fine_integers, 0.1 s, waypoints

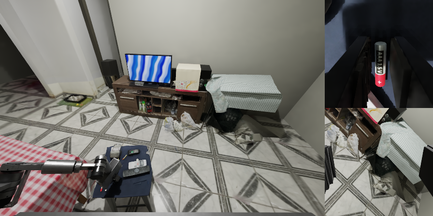R 350 -514 763, 88 1 -47, 31 -77 57, 72. L 400 323 4, 8 4 -100, -92 38 -6, 15. Base. Camera 80 1 822, 81 1 -58, 0 -100 -1
35029,-51442,76282,22804,8376,13797,7185,40014,32315,386,-17008,25349,-154,1546,0,0,0

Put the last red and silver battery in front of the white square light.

35066,-51410,76266,22800,8386,13800,7185,40015,32297,41,-17013,25417,-47,1530,0,0,2
